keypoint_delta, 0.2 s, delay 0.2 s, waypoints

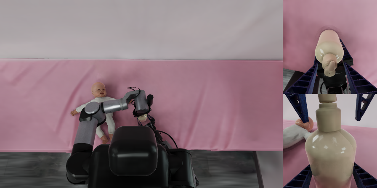R 7 1171 232, -53 10 85, 85 0 53, 73. L 12 1077 225, 3 100 -3, 92 -2 38, 59. Camera 1236, 0 94 34, 100 0 0

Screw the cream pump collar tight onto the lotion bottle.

R500500500534501521466501478 L502501499497502506487499507
